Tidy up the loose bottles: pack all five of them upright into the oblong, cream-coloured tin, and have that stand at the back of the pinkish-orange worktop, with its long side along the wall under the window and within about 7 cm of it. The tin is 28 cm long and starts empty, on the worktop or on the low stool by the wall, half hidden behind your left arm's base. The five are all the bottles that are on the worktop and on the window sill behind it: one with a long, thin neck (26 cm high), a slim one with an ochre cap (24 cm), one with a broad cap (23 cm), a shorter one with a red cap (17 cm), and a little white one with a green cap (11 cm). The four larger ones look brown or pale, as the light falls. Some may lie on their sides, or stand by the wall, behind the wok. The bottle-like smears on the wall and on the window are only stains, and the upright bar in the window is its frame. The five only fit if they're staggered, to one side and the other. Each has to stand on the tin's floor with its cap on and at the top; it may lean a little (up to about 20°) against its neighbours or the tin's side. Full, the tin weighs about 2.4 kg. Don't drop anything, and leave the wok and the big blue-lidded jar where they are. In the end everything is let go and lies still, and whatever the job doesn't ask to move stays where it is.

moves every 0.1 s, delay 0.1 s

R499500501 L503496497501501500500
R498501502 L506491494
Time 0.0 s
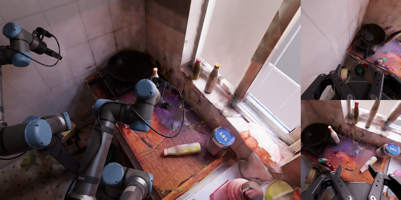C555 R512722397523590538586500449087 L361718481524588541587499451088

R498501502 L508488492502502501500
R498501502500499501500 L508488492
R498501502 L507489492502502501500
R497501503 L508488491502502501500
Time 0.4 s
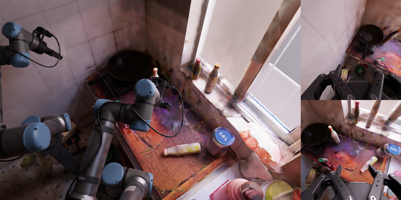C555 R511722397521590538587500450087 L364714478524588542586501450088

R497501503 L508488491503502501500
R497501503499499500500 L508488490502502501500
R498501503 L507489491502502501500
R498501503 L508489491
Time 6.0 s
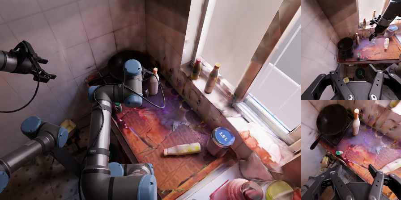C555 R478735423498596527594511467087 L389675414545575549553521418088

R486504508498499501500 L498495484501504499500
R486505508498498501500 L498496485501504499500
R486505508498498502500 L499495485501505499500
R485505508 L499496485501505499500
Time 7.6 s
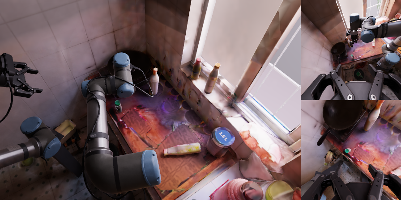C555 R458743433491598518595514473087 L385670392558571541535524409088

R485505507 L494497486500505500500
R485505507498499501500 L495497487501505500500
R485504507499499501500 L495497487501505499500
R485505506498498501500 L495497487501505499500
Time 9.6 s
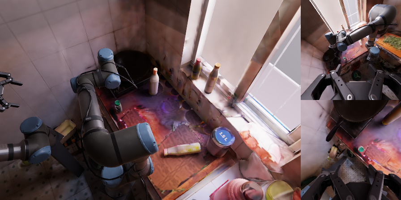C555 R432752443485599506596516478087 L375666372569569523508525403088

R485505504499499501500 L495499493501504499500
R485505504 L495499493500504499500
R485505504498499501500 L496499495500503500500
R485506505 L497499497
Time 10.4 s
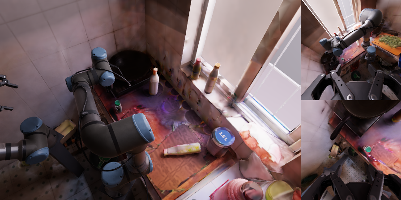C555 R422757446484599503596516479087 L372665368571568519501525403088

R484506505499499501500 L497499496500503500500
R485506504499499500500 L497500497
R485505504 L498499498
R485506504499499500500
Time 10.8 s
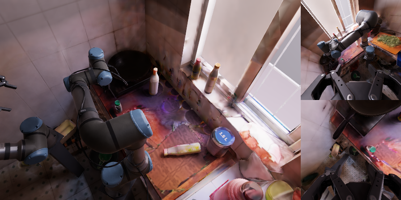C555 R416759447483599501597517480087 L371665367571568517499525403088

R484506503499499501500
R484506504
R484506504498499501500
R484506504
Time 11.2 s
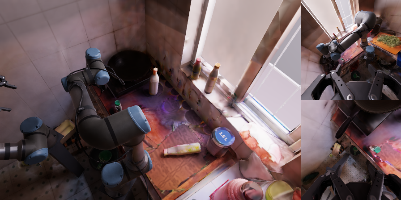C555 R411761449482598500597517481087 L371665367571568517499525403088

R484506503
R485506503499499500500
R485506504
R485506503
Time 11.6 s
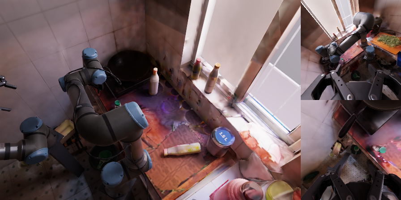C555 R406763450482598498597517482087 L370665367572568517499525403088

R484507502499500501500
R484507503
R484507503498499501500
R484506503
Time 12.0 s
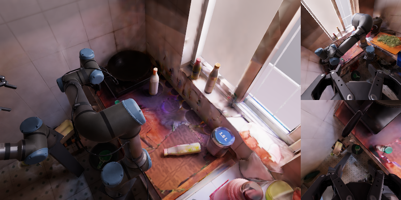C555 R400766451482598496597517482087 L371665367571568517499525403088

R484506503
R485506503499500500500
R485507503
R485507503498500501500
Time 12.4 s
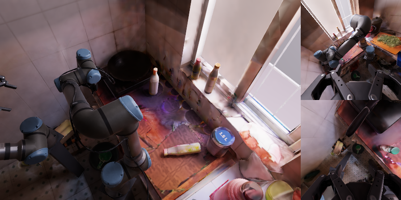C555 R395768452482598495597517482087 L371665367571568517499525403088

R484508502
R485508503
R485508502499499500500
R485508502
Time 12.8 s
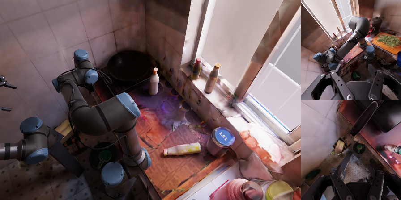C555 R390771452481598493597518482087 L371665367571568517499525403088

R484507502
R485507502499500500500
R485507503
R485508502498500501500
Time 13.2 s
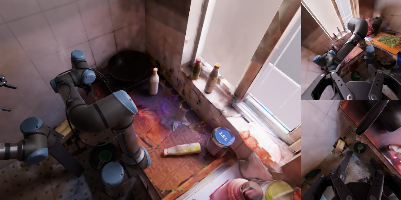C555 R385774453481598492597517482087 L371665367571568517499525403088

R485509502
R485508502
R485508502
R485508502499500500500
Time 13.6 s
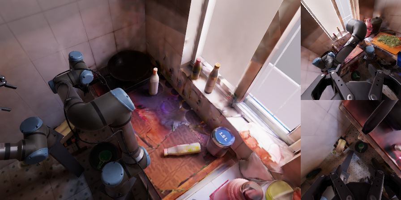C555 R379777454480598490597518482087 L371665367571568517499525403088

R485509502
R485508502498500501500
R486509501
R486509502
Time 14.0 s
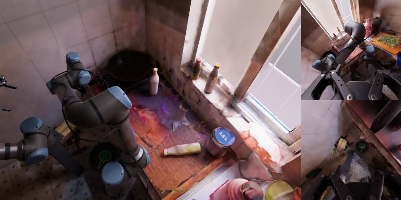C555 R375780454480597488597518481087 L371665367571568517499525403088

R485509501499500500500
R485509502
R485509501498500500500
R486510501
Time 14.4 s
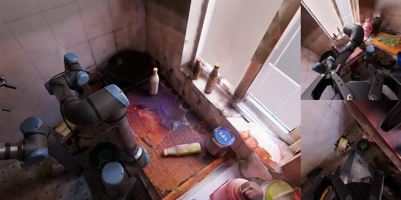C555 R370783455480597487597518481087 L371665367571568517499525403088

R485510501
R486509501499500501500
R486509502499500501462
R487510502498500501462
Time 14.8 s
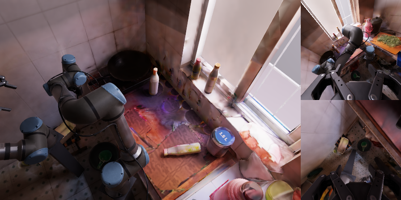C555 R365787455479597486596518481086 L371665367571568517499525403088

R486511501499500500464
R486511501499501500479
R486511501499501500493
R487511502
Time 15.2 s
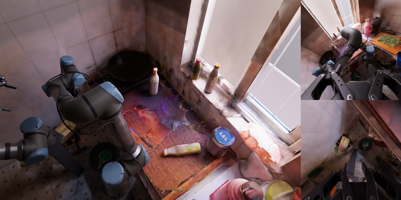C555 R361791456479597484596518480050 L371665367571568517499525403088

R487510501498500501500
R487510501
R487511501
R487512500499501500500
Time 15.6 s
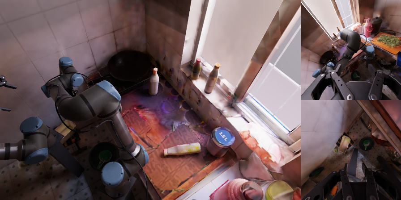C555 R356795456478596483596518479050 L371665367571568517499525403088

R487512500
R487512501498501501500
R487512501
R488512501498501501500
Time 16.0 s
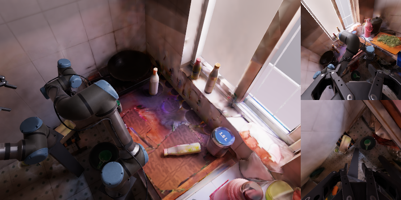C555 R352799456477596481596518478050 L371665367571568517499525403088

R488512501
R488511501
R488512500499501500500
R489512500498501500500
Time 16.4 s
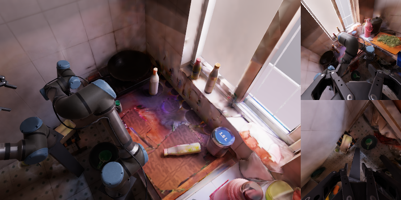C555 R348803457477595480596518477050 L371665367571568517499525403088

R489513500
R489513501498501501500
R489514500
R489514501498501501500
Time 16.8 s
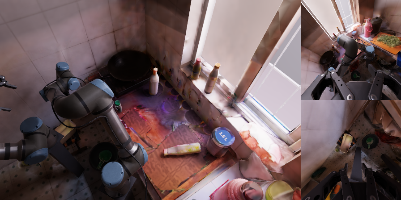C555 R344808457476595478595518475050 L371665367571568517499525403088

R489513500498501500500
R489512500
R490513500498501500500
R490514500499501501500
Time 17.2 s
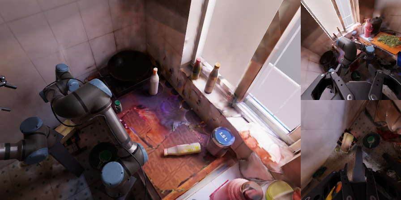C555 R341812457476594476595518473050 L371665367571568517499525403088

R490515500498502501500
R491515500
R491515500498502500500
R491514500
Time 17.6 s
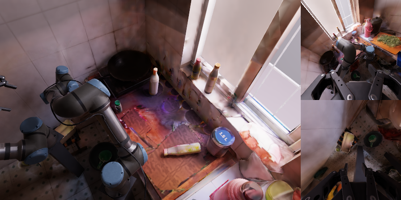C555 R338818457475593475594518471050 L371665367571568517499525403088

R490514500498501500500
R491514500498501500500
R491515500498502501500
R493515499498502501500
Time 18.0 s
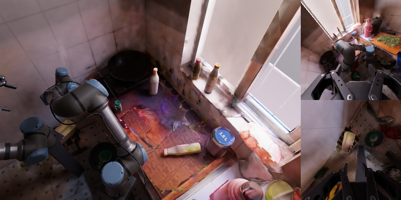C555 R335823457474593473593517469050 L371665367571568517499525403088

R492516499
R493516499498501500500
R492516500498501500500
R492515500498502500500
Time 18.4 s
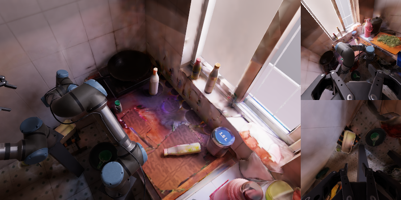C555 R333828457473592472593517467050 L371665367571568517499525403088

R492515500498502501500
R492514499
R493515500498501501500
R494515500498502500500
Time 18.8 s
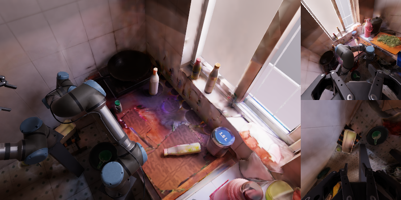C555 R330833457472591470592517464050 L371665367571568517499525403088

R493516499498502500500
R494516499498502500500
R493516499
R494516500498501501500
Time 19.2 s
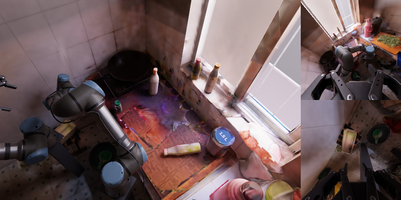C555 R328839457471590469591516462050 L371665367571568517499525403088

R493516500498502501500
R494516499498502501500
R495516500498502500500
R495516499
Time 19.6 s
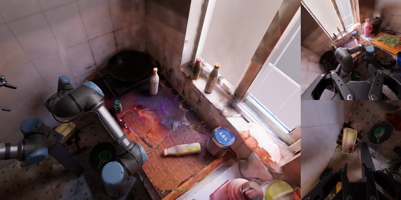C555 R326845457469589467590516460050 L371665367571568517499525403088

R494516499498502500500
R495516498
R494516499498502501500
R495516499
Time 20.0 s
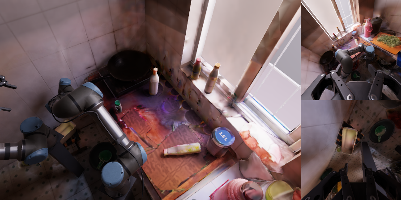C555 R325850456469589466589515457050 L371665367571568517499525403088

R494516499498502501500
R495516499
R495516498498502501500
R495516498498501501500
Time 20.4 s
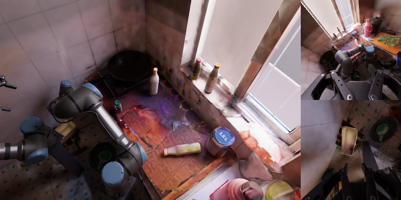C555 R323856456467588465588515455050 L371665367571568517499525403088

R495516498498502501500
R496516499498501500500
R496517498498502500500
R496517498
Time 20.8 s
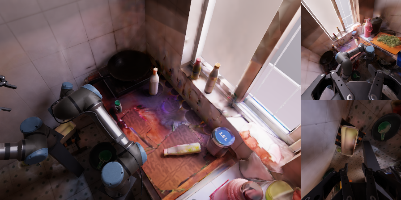C555 R322862455466587463587514453050 L371665367571568517499525403088

R495517498498502501500
R495515498
R496516498498502501500
R497516498
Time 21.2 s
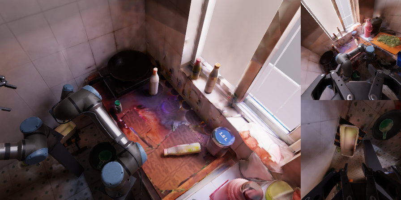C555 R320867455464586462586514451050 L371665367571568517499525403088

R496517498498502501500
R496516498
R496517497
R497517497499501501500
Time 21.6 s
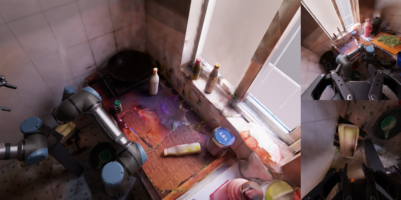C555 R319873454463585462585514449050 L371665367571568517499525403088

R496517497498502501500
R496516498
R497516498498502500500
R498516497
